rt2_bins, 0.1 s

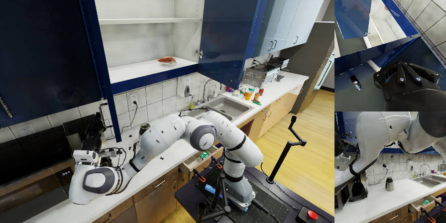R 419 558 610, 63 -53 57, 78 41 -48, 0. Camera -247 695 994, 67 -54 -52, -63 -78 0

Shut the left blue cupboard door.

0 126 121 128 128 127 128 254
